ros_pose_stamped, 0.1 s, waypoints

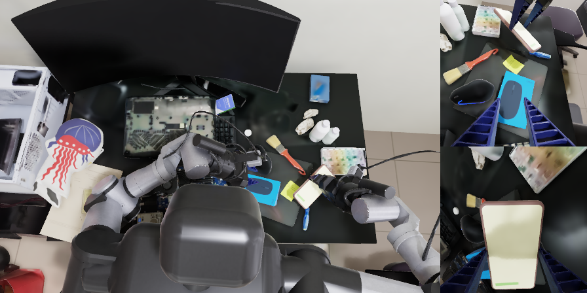R 290 -366 115, 44 27 -85, -52 -70 -49, 76. L 297 -149 165, 0 -74 -68, -99 -10 11, 38. Camera 37 -34 1210, 32 1 -95, 6 -100 1
right_pose: {position: {x: 0.2899, y: -0.3657, z: 0.1148}, orientation: {x: -0.906, y: 0.325, z: -0.170, w: 0.209}}
right_gripper: {position: 0.0765}
left_pose: {position: {x: 0.2967, y: -0.1486, z: 0.1653}, orientation: {x: 0.693, y: -0.599, z: 0.263, w: 0.304}}
left_gripper: {position: 0.0379}

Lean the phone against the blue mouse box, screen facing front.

right_pose: {position: {x: 0.2974, y: -0.3251, z: 0.1348}, orientation: {x: -0.864, y: 0.354, z: -0.225, w: 0.277}}
right_gripper: {position: 0.0404}
left_pose: {position: {x: 0.3030, y: -0.1682, z: 0.2053}, orientation: {x: 0.739, y: -0.525, z: 0.250, w: 0.340}}
left_gripper: {position: 0.0365}
